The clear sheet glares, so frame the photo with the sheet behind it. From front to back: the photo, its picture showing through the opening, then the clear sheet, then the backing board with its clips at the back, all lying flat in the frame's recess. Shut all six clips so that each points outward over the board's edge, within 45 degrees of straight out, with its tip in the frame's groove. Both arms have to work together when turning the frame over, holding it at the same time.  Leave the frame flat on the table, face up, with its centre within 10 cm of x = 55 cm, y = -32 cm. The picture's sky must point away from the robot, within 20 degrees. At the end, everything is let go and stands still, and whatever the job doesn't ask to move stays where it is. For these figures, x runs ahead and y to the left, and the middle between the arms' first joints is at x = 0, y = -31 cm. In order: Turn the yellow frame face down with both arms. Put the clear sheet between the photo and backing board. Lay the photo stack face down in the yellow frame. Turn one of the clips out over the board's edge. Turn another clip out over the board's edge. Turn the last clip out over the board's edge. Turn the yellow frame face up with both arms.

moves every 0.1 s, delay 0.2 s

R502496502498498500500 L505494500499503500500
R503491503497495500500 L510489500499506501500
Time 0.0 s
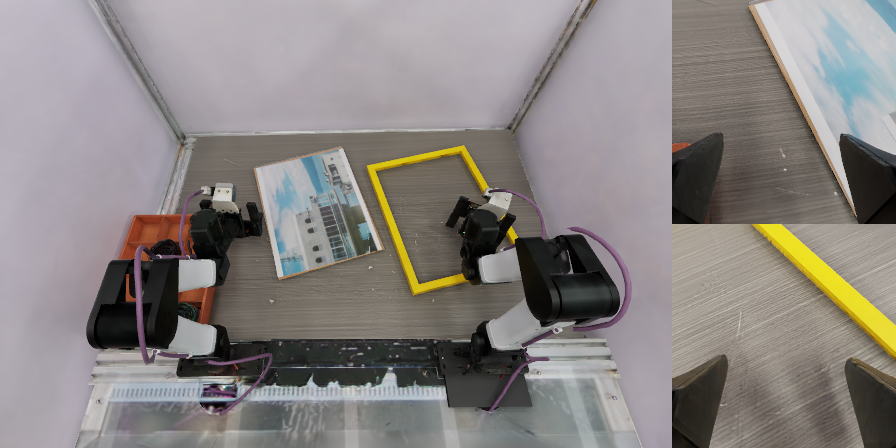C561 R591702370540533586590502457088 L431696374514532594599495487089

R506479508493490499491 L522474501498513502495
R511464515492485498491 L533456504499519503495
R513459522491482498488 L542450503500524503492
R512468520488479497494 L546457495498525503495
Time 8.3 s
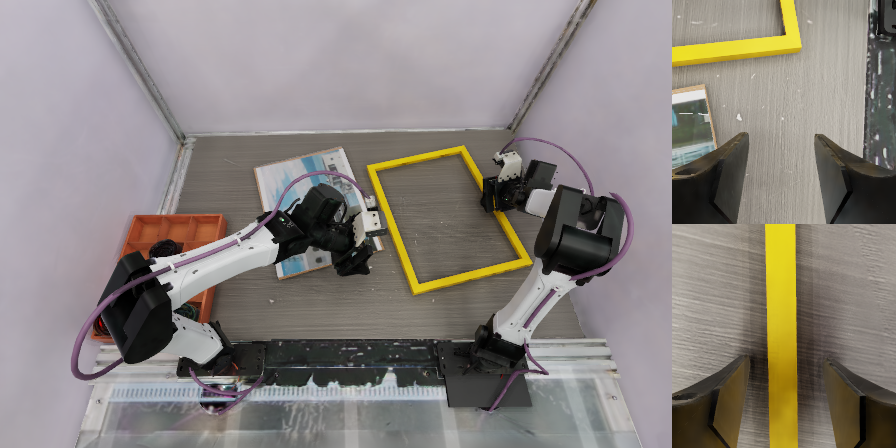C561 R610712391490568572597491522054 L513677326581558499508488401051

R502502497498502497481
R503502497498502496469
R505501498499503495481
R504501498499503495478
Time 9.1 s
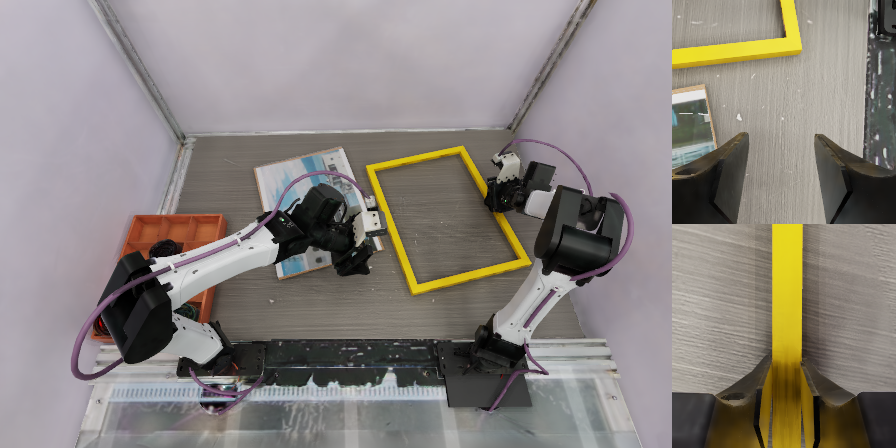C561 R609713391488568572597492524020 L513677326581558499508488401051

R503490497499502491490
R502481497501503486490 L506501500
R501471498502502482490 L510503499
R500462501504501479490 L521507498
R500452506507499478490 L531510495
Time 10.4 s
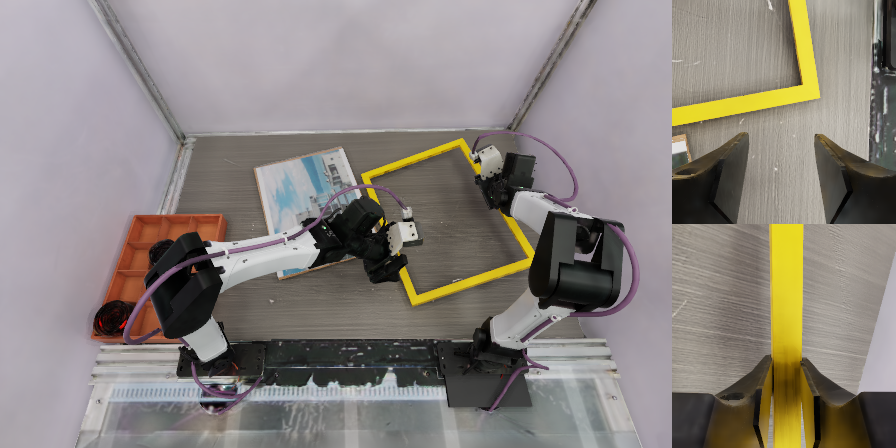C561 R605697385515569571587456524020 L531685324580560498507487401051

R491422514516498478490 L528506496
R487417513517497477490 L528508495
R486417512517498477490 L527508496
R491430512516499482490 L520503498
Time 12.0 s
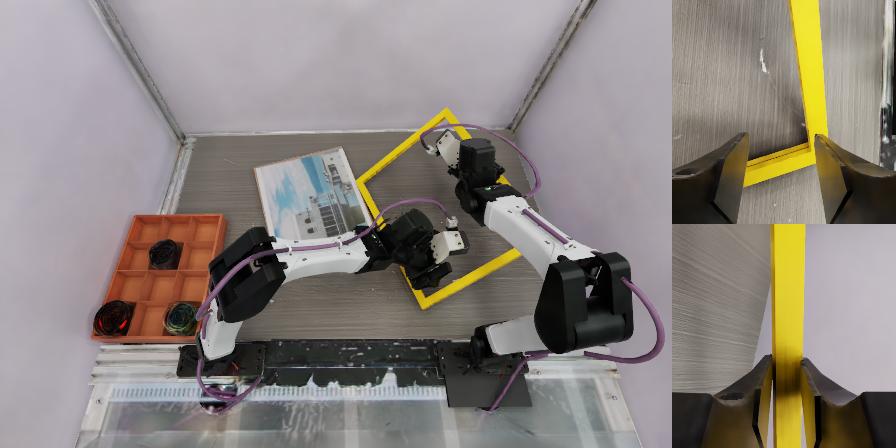C561 R590664384541542581548415520021 L555692322580559499508488401051

R498450503511501490490 L509500497
R497450502511501490490 L511501496
R497449502511501490490 L511502495
R498451502511501491490 L509503495
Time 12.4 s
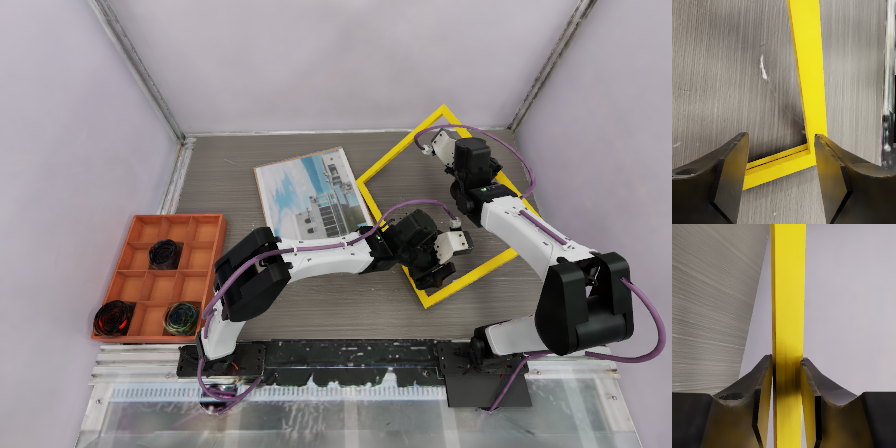C561 R588661384542538582543412519021 L557692323581559500508489401051

R500454502511501492490 L506502496
R502457502510502494490 L504501497
R502459501510502495490 L504499497
R503460501510502496490 L503499497
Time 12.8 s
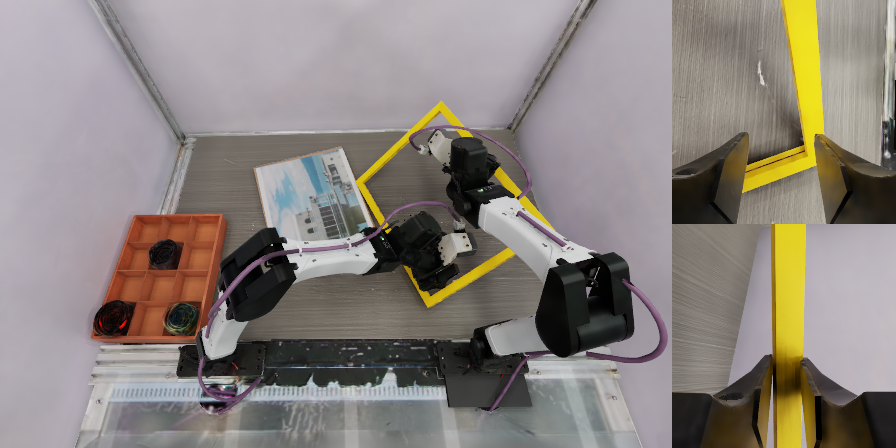C561 R587659384543535583539410518021 L559693322580559499508488401051

R502461501510502496490 L503500497
R502463501509502497490 L503500497
R500470502509501499490 L502501497
R498479503508500502490
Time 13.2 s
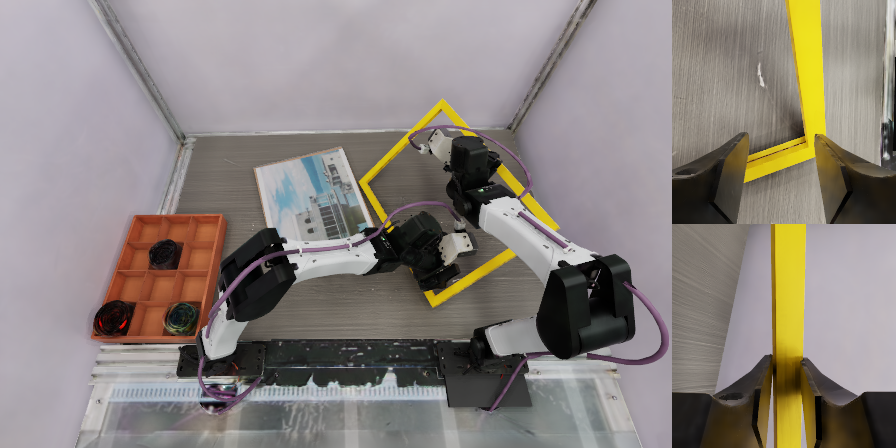C561 R587655384546532583534407517021 L559693322581559500508489401051

R497488504507499504490
R496493504506499505490
R496496505505499505490
R496496504505499505490
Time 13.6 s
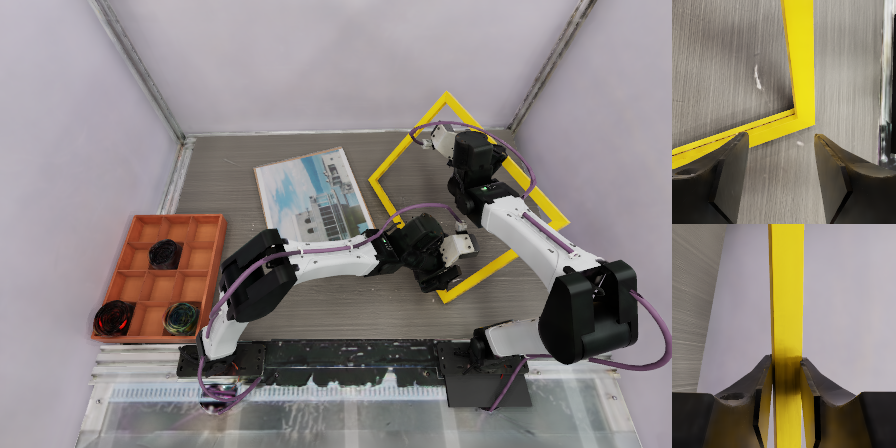C561 R588650383548527583531406513020 L560693321581559500508488401051

R496496504505499505490
R496497504504499504490
R496497504504499504490
R497497504503499504490
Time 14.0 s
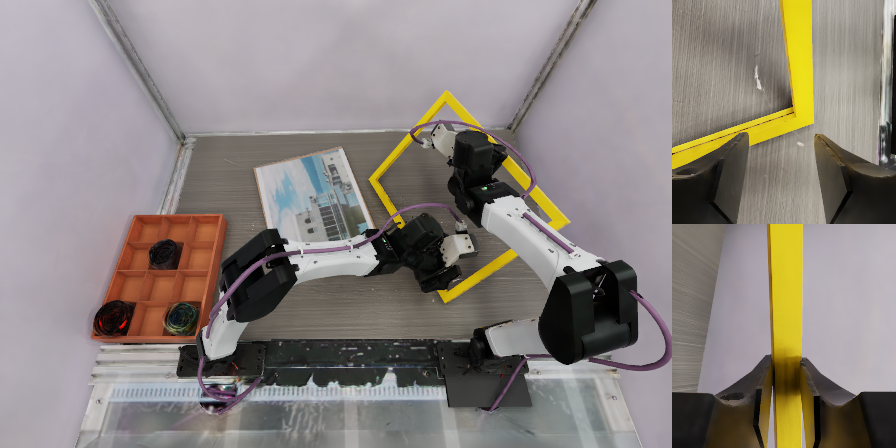C561 R588650383548527583531406513020 L560693321581559500508489401051

R497498503503499503490
R498500502502499503490
hold
R500502500
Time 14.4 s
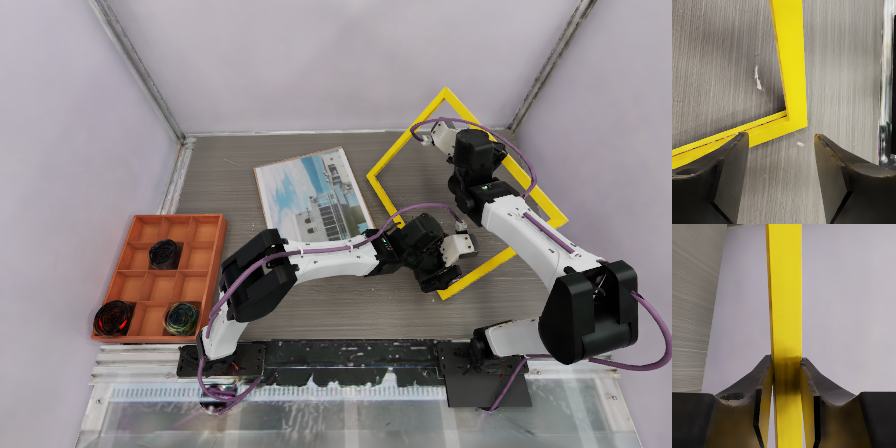C561 R588649384547526585534406510020 L560693321581559500508489401051

R501502499
R501502499
R501502499
R501502499
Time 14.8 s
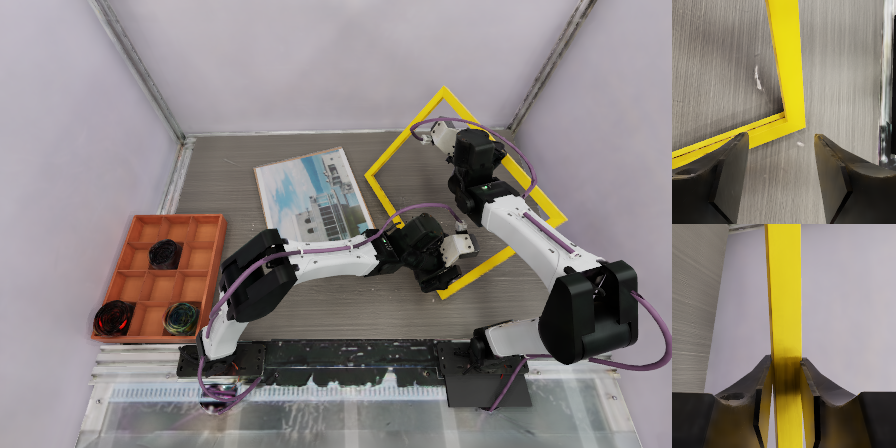C561 R587649385545526585535407510020 L560693321581559500508489401051

R501502499
R501502499
R501502499
R501502499 L503502498
R501502499 L506504496
R501502499 L514509493
R501502499 L521513490
R501502499 L528515492
R501502499 L531514497
L532511504
L531510508501498497500
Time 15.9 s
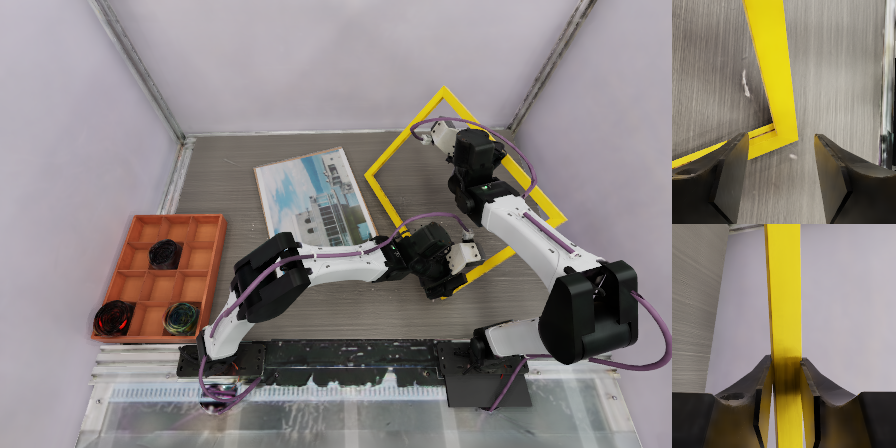C561 R587649385545526585535407510020 L565699318580561499507488401051

L524507507501498497493
L518504503500499498493
L512499501500500498478
L510494500500500498482
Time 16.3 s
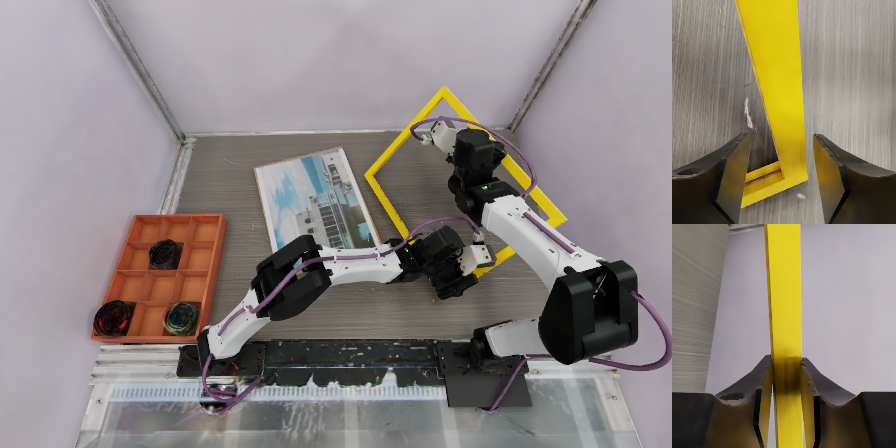C561 R587649385545526585535407510020 L572704320580560500508488401047

L507493499500500498487
R500502499 L505494502
L504495503
R500502499 L504495503
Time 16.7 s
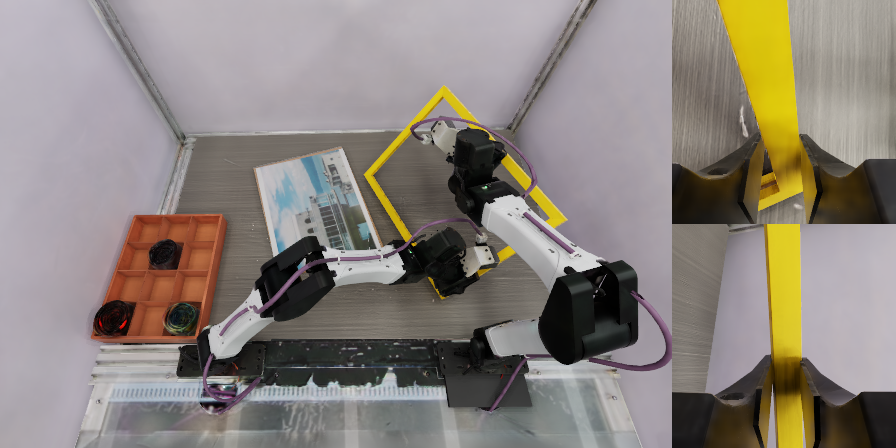C561 R587648385545526585535407509020 L574705320580560499508488401028

R501502499 L504495503
R501502499 L503497502501500499482
R501502499 L501499501501500500482
R500502499 L500501502501500500487
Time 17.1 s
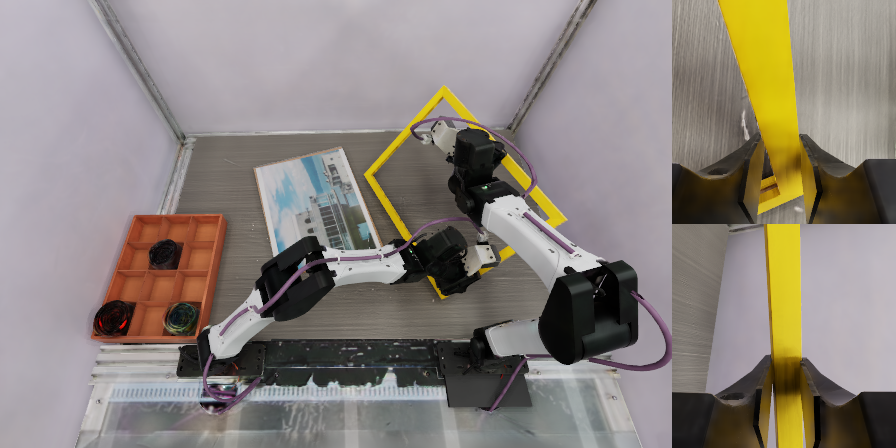C561 R587648385545526585535407509020 L575703320581559499508487401026

R500502500 L500501502501500500489
R500502500 L500501502501500500489
R500502500 L500501502501500500489
R499502500
R499502500
R500502500
R500502500
R500502500
R499501500 L500499501
R499499500 L500498501
R497492500499500497490 L500492501502500498490
R495485500500500496490 L500486502502500497490
R489476500501500493490 L499479503503500494490
R483467500501500490490 L499472505503500491490
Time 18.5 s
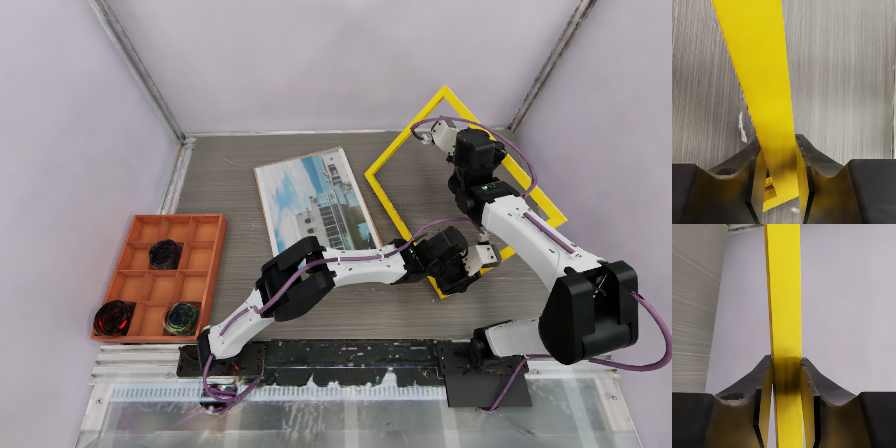C561 R587648385546525585535407509020 L575703319581559499508487401022

R472461502503499485490 L498469507505500485490
R464459504504498481490 L496465508505500480490
R458461506504497478490 L495464509506500476490
R456462508505498477490 L497462509506501473490
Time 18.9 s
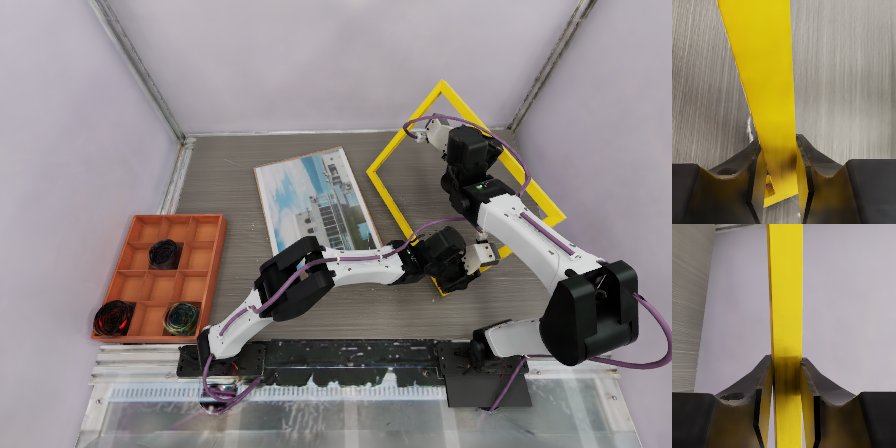C561 R583643383548521585529404507020 L575702321584554502509490401021

R457465508505499477490 L500461509507501471490
R458466507505500477490 L501460508507502470490
R458470506505501478490 L501462508507502470490
R458474505506501479490 L502463507508502469490
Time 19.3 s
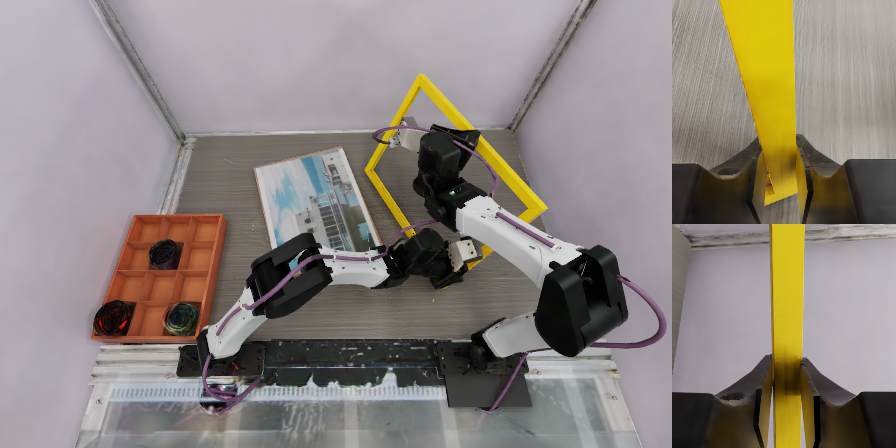C561 R569638384547509588512401504020 L573701326592537507511493401021

R459483505506500480490 L504470508509501468490
R460492505506499481490 L505478509510500468490
R468497504504499484504 L504481505509501473490
R475501503502499486500 L502482500507501478490
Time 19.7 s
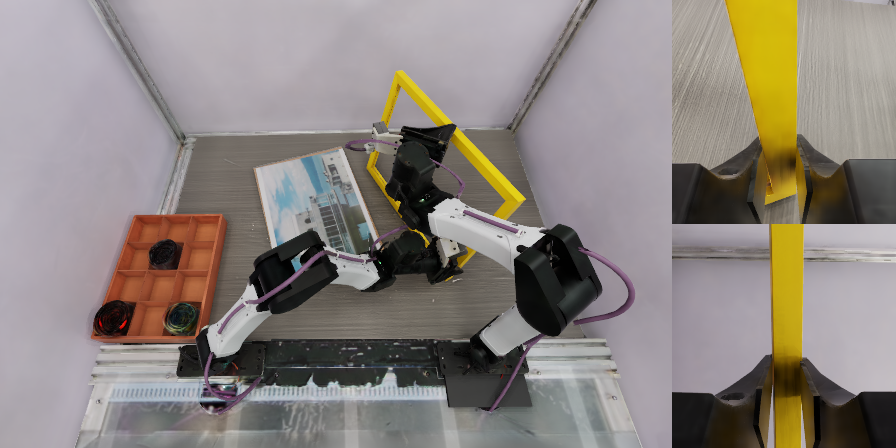C561 R555634385545496589494400498020 L574698331598516512513496401020

R485501502500500489514 L501480493505503484490
R491501503499500491511 L501481490504504489490
R494502504498500492509 L500481490503504492490
R494505505496500492500 L500482489502504494490
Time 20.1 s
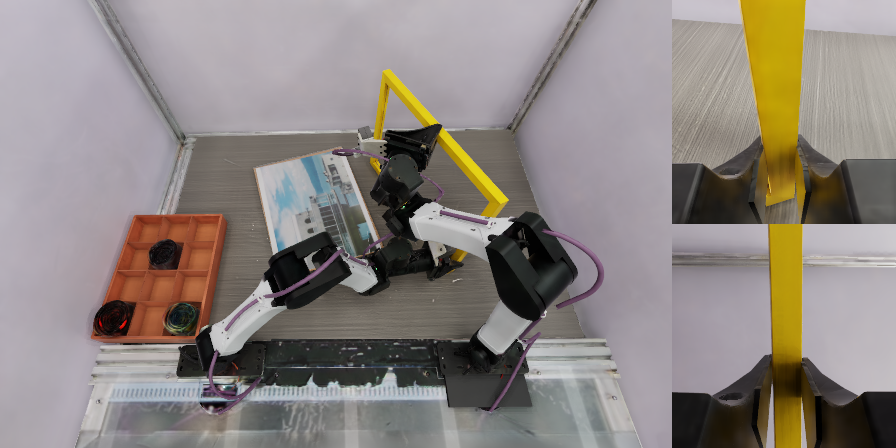C561 R549633385545488589488401493026 L574699335599499515515499401019

R493507506495499491500 L500482489502504494490
R493508506494499491500 L500483490502504495490
R493508506494499493515 L500484490502504495490
R494506505495499496515 L500486491502503496490
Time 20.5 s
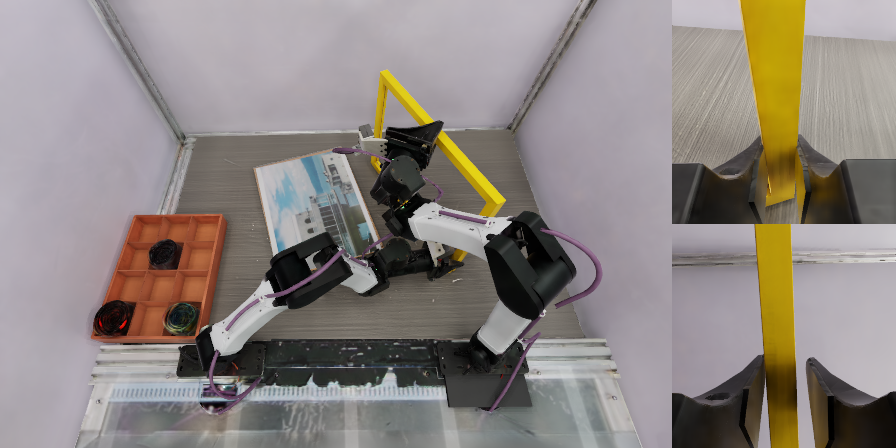C561 R549633385545486588487401491031 L575698335599497515515499401019

R495502504494499503518 L500487494502502497490
R496499502494499511508 L501488497502501498490
R496496501494499520508 L501489500
R499491497495500527500 L500489503
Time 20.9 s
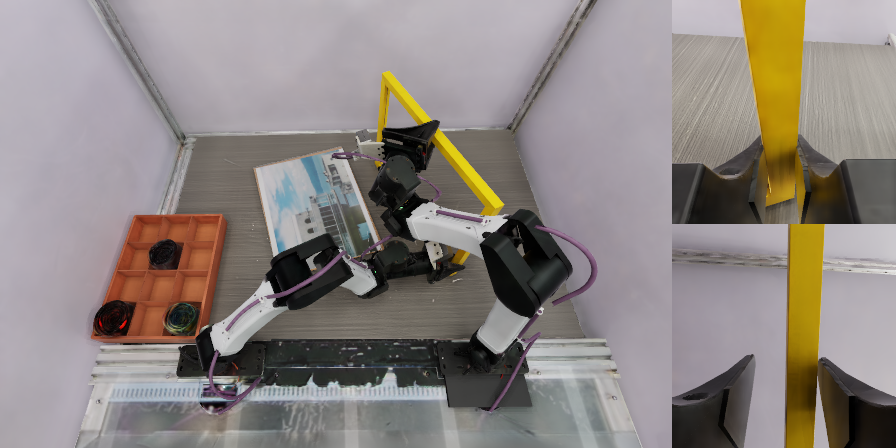C561 R548636386544490589483401498050 L574697332599495512511499401019

R502487493495501531500 L500489503
R505488490494502533500 L500489503
R506493489492502533500 L500490503
R506499489491502532500 L500493503
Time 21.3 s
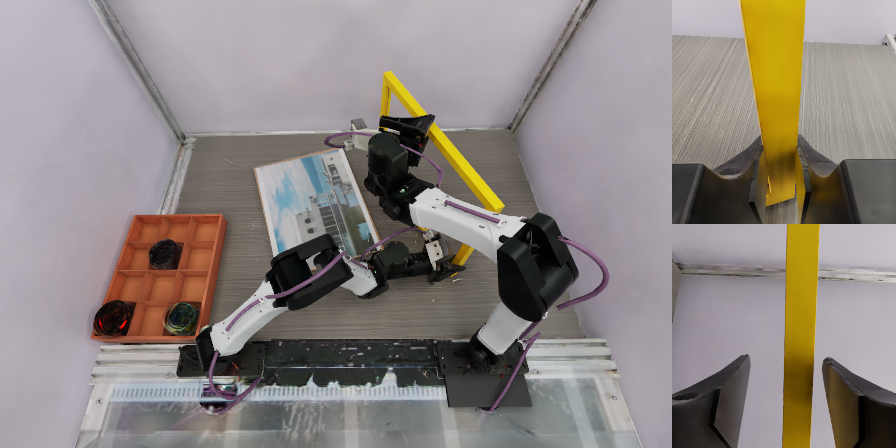C561 R545635389543505590503400504055 L575697332599494511511499401019

R507501488490502531500 L500498502
R507502488490503531500 L500502502
R508504491489503531500 L499504502
R509507493488504530500 L500504502
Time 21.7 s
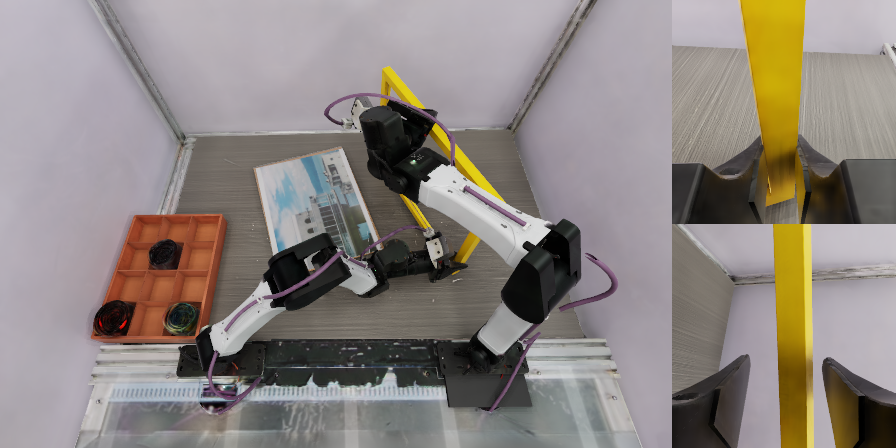C561 R544631388537523590531406511055 L575694332599492511511500401019

R508510494487503529500 L500504502
R507509494487503529500 L500503502
R506507493488503530500 L500503501
R506503494489503531500 L500503501
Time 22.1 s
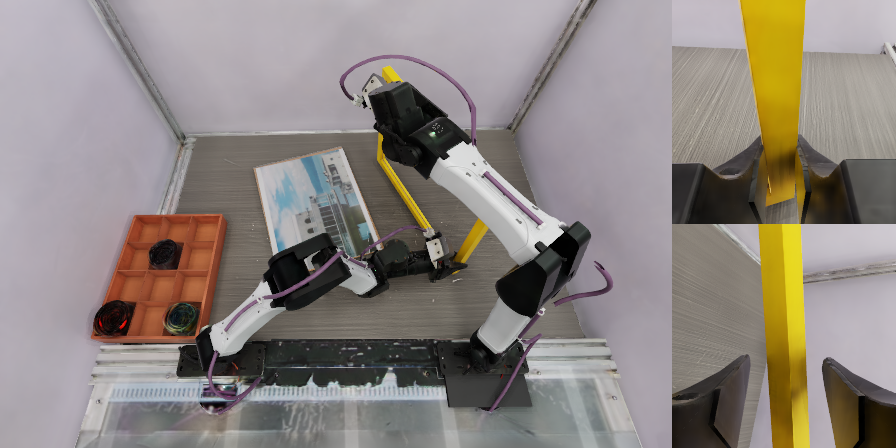C561 R544630387529541587556419520055 L575694332599492511511501401019

R505502494489503531500 L500503501
R504501494489503531500 L500503500
R503501494489502531500 L500503500
R503502494489502531500 L500503500
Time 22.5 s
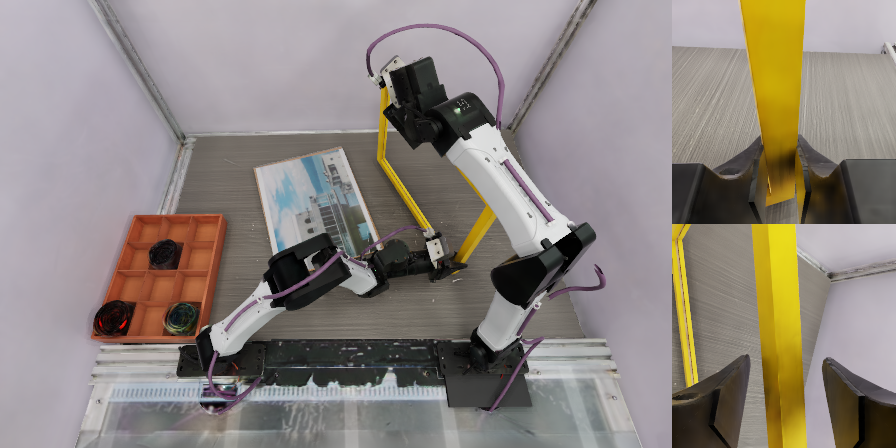C561 R546630387516556582575440526055 L575694332599492511511501401019

R502501494489502531500 L500502500
R501499495489502531500 L500502500
R500498496490502531500
R500499495490501531500
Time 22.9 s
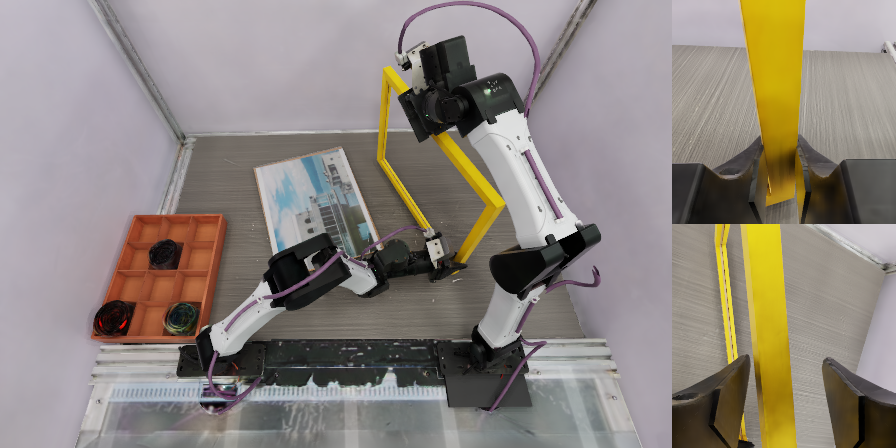C561 R548631387500566575589465530055 L575694332599493511511501401019

R500499495490501531500
R499496496490501532500
R498494497491501532500
R498493497492501532500
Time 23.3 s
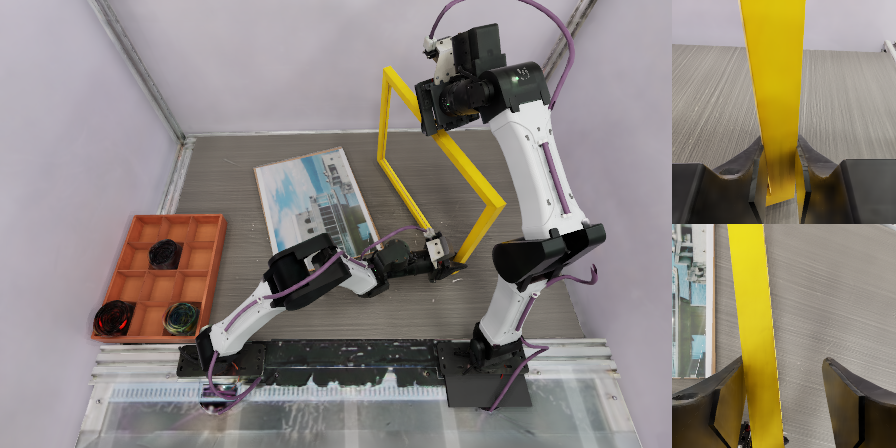C561 R549632387482571568595493532055 L575694332599493511511501401019

R499493498492502531500
R500493499492502531500
R500493500493502531500
R500493501493502531500
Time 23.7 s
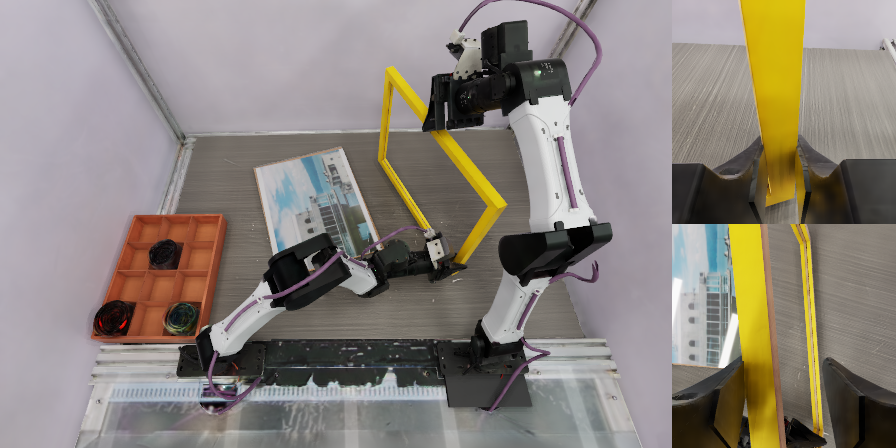C561 R550633387463570561593523530055 L575695331599494510510501401019

R501492502494503531500 L500498502
R501488500495503530500 L500496502
R502484499498503522500 L500495502502499497490
R503481498502502514500 L500495502502499497490
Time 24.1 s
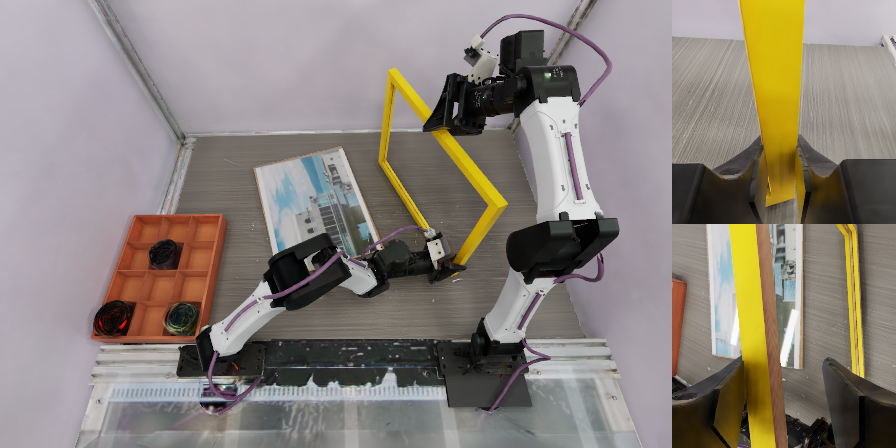C561 R549637387444564553582551525055 L575696331599496510510499401019

R503479498504502507500 L500494502502499497490
R504481498505503504500 L500496502502499498490
R506483498504504502500 L500498501
R508484498504504501500
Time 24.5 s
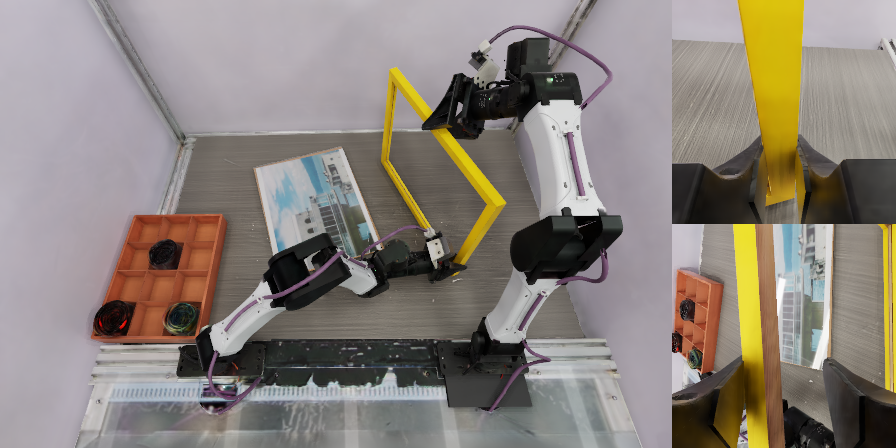C561 R548636388435557550574564523055 L575695331599494510510499401019

R508485499504503500500
R507489500503503500500 L500502501
R504495500 L500503501
R501498501 L500503501
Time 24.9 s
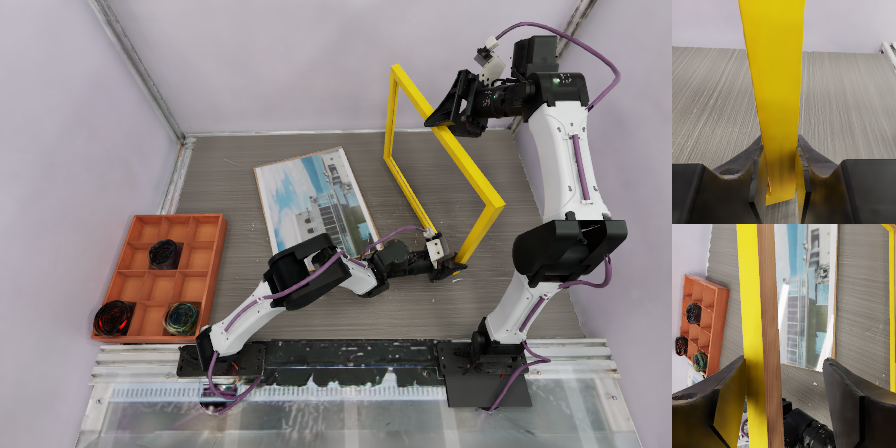C561 R549633387435555553573564523055 L575694331599492510510501401019

L500504501
L500504500
L500504499
R500502500498500507500 L500504499
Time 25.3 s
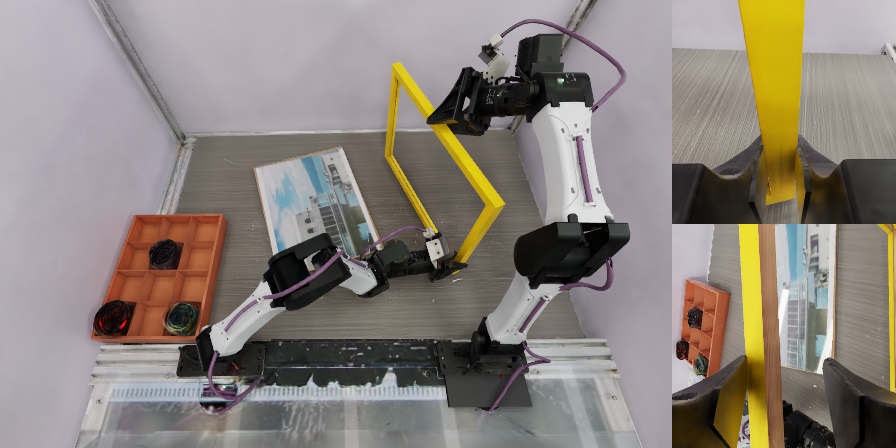C561 R550632387436554555573564522055 L575694332599492511511501401019

R500503500495500515500 L500504499
R500504500493500522500 L500504500
R499504500491499527500 L500503499
R497502499491498529500
R494500499492497530500
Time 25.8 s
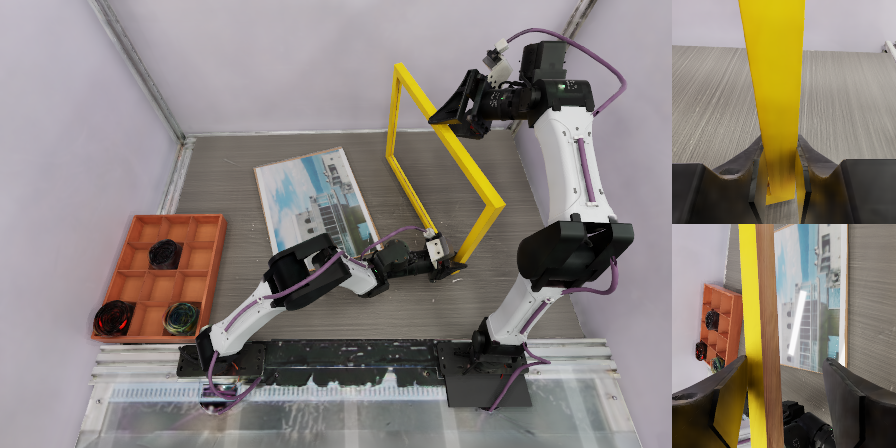C561 R551633387431548554566573518055 L575694332599493511511501401019

R493497498492497530494 L500497500
R493495497493497530494 L500497500
R493494497493497530495 L500497500
R494495497493497530500 L500496499
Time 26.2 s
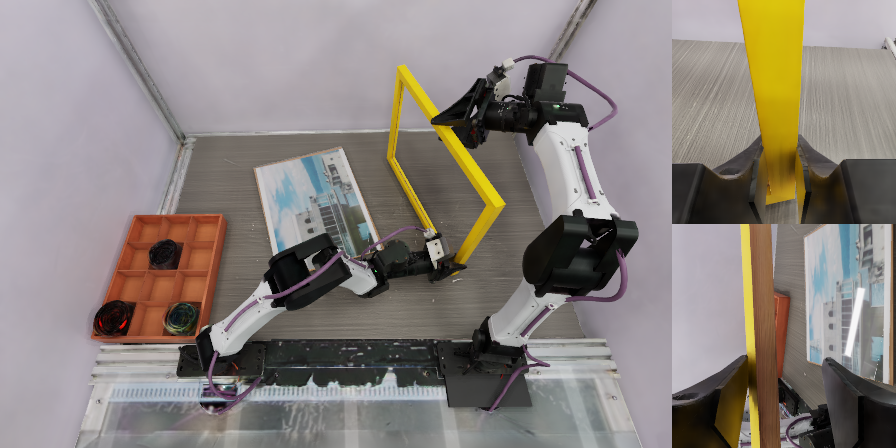C561 R551635388421533552544589510052 L575695332599494511511500401019

R495494498494497525500 L500496500
R496494498495496520500 L500496500
R498493498497496513500 L500496500
R498494498499496508500 L500497499
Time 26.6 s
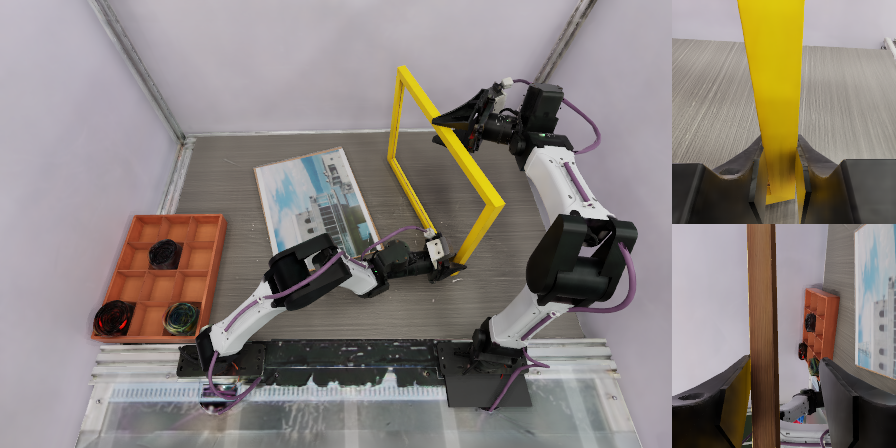C561 R549636388415515551519598503050 L575695332599494511511499401019

R498498497499496504500
R497502496498496503500 L500503498
R497505495497496502500 L500505498499501502490
R497506495497496502500 L500506498498501502490
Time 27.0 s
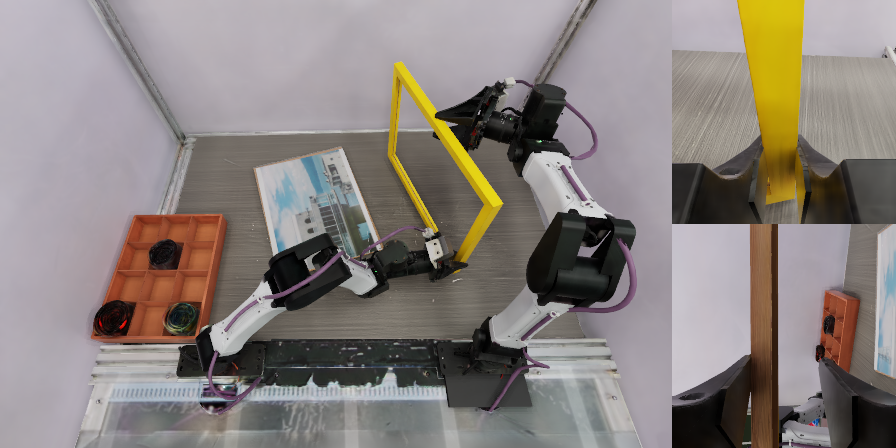C561 R550633388414508551512599504050 L575693332599491512512501401019

R497507496498497501500 L500506498498501502490
R498507498498498501500 L500505498498501502490
R498506499 L500505498498501502490
R498505500 L500505499
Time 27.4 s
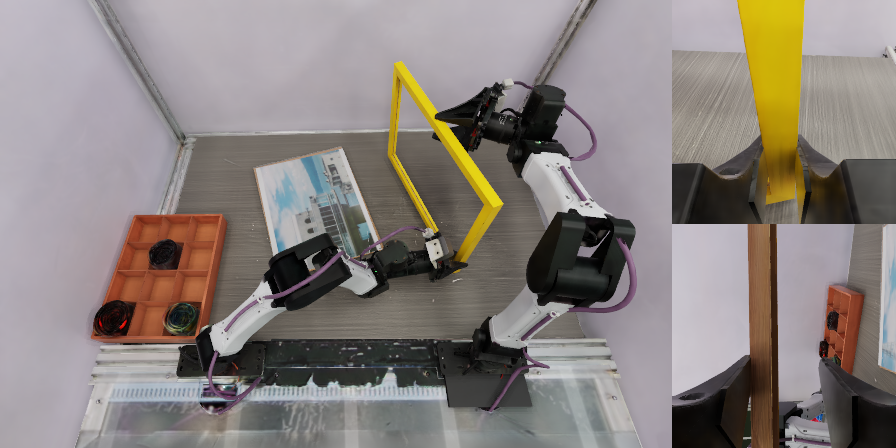C561 R550633387413507549510599503050 L575693332599491512512502401019

R499504500 L500504499
R499502501 L500502499
R499502501 L500502499
R499502502
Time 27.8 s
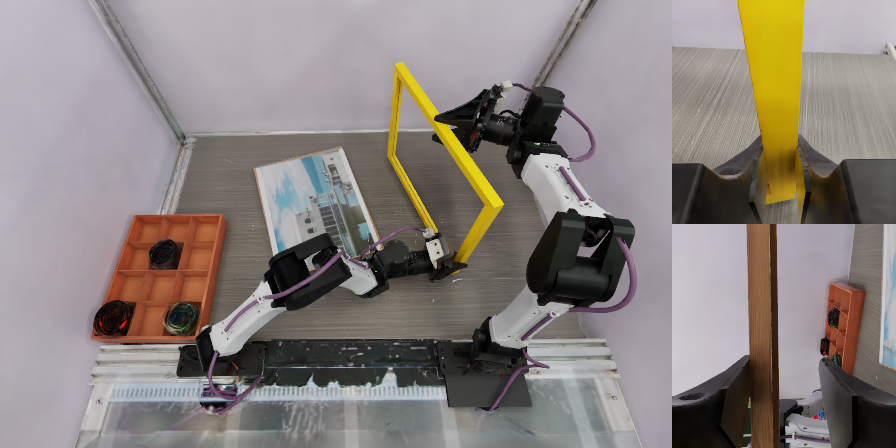C561 R549634387413507548510600502050 L575694332599492512512501401019

R499502502
R499502502
R499502502
R500502502
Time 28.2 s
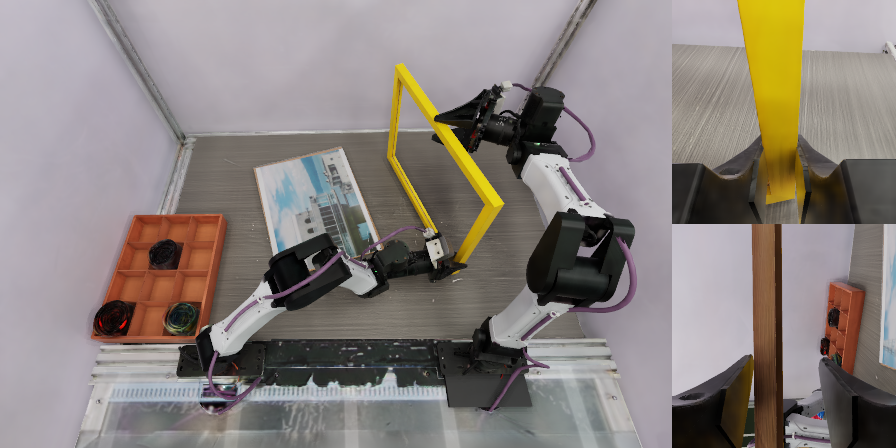C561 R549634387413507548510600502050 L575694332599493512512500401019

R500502502
R501501501
hold
hold
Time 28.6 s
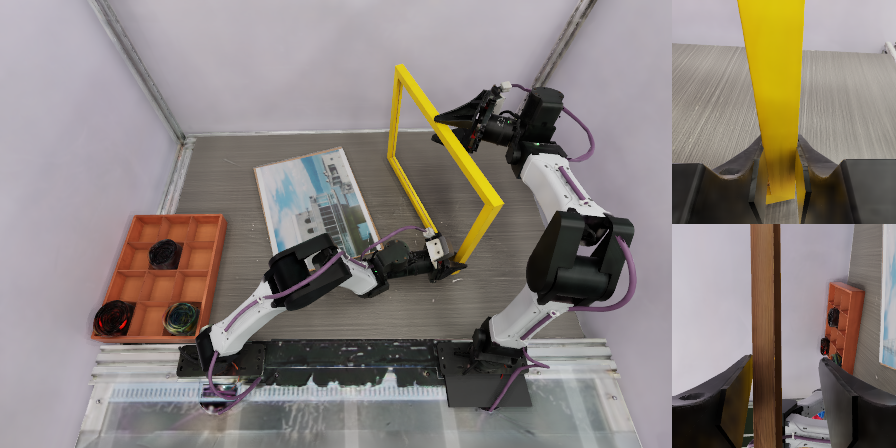C561 R549634387413508548509600502050 L575694332599493512512500401019

hold
R498497500
R496494499
R493491498500500500494
R491487497500500500494
R491487496500500500486
R493486496501500500489
R496486496501500500475
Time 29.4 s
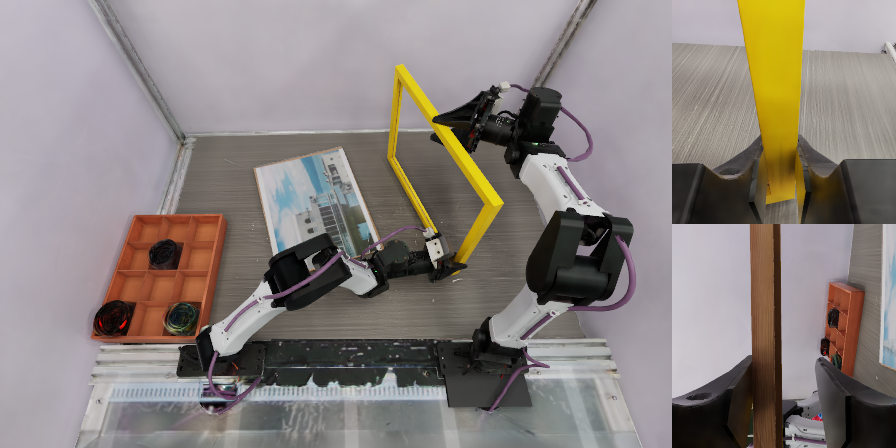C561 R548634387413508548510600501043 L575695332599493512512499401019

R496486495501499500481 L500497501
R495486495501499500487 L500495501503500499490
R496491495 L501495501503500498490
R496491495 L501495500503500498490
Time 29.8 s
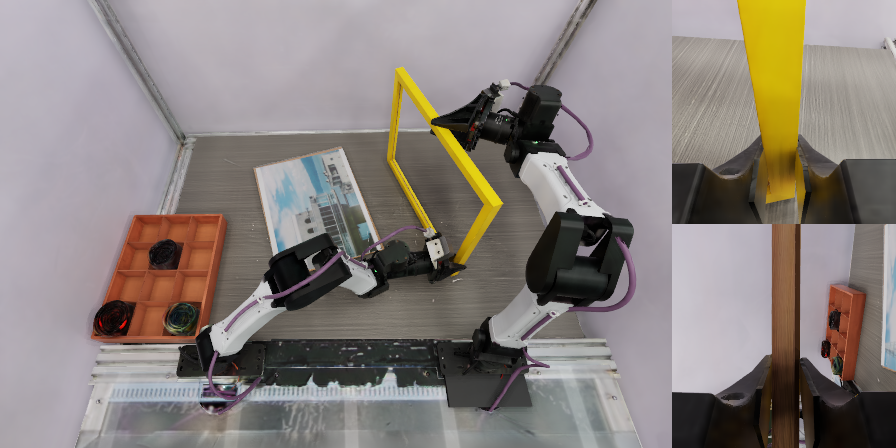C561 R548633388413508549510600501020 L575696332599495511511498401019

R497491496 L501495500
R497492496501499500487 L501495501
R499494497501499500487 L500497501
R500496498501500500487
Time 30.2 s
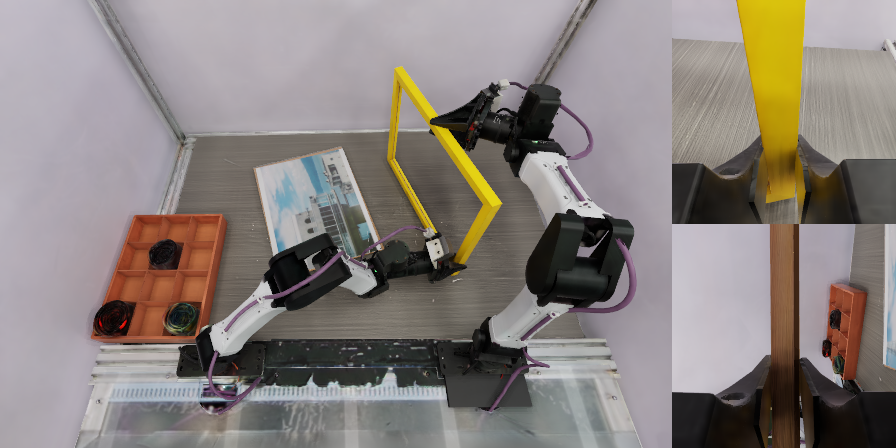C561 R547632387413508549510600501019 L575695332599494511511499401019

R501498499
hold
hold
hold
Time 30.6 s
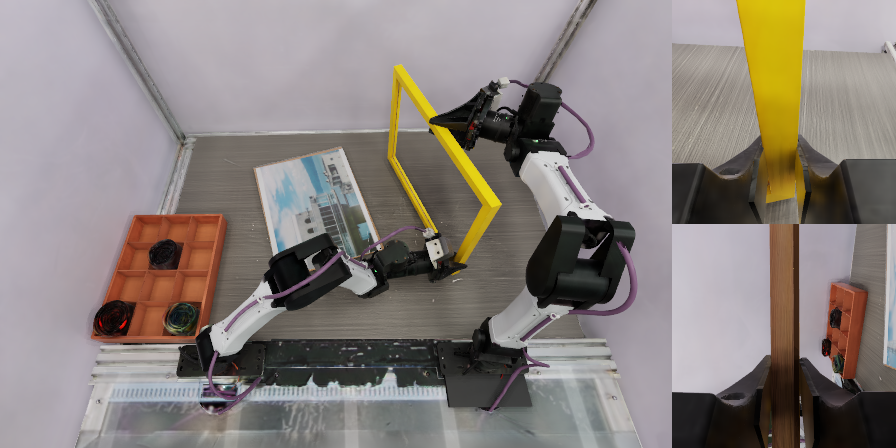C561 R547631386413508548510599502019 L575694332599493511511500401019

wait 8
L501500500500500500514
L501500500500500500510
L501501500498500500508
L500510500493500503500
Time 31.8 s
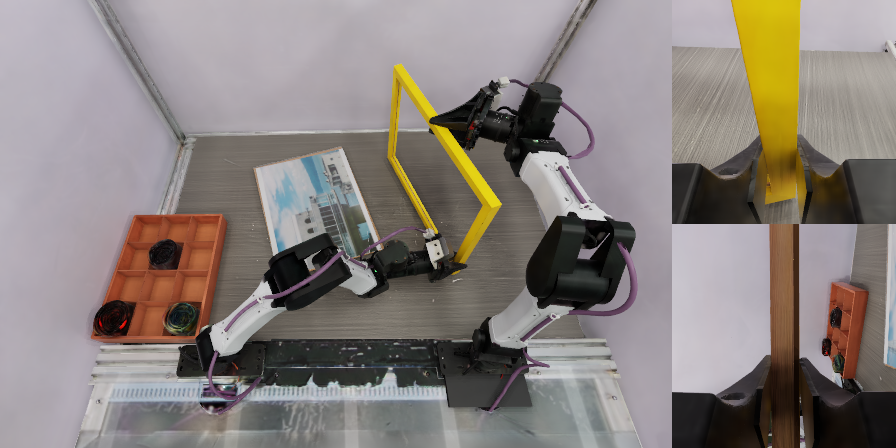C561 R547631386413508548510599502019 L575693332599491511511504401025

L499516499491500506500
L499517499491500506500
L498515498491500506516
L496512499493500505516
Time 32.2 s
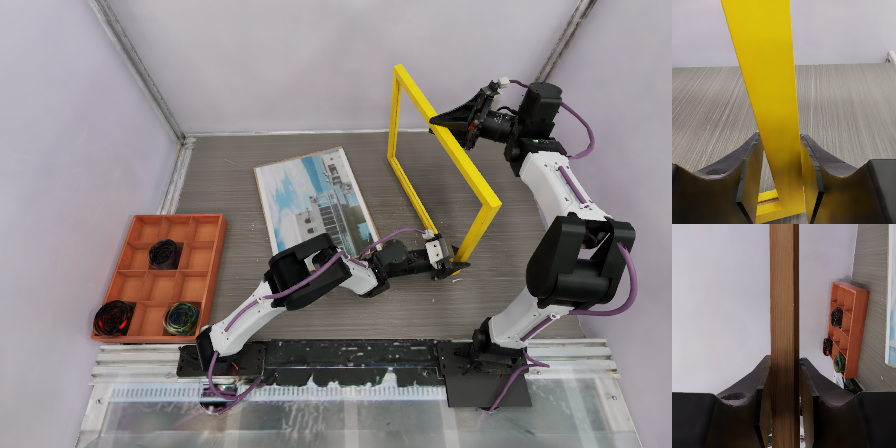C561 R547631386413508548510599502019 L575691332599487510511507401029

R502501500501500498490 L484507498495500503517
R505501499502500496490 L472502497497500502506
R512502495503501491490 L459497496497499502500
R519500491505502486490 L454482499498498499500
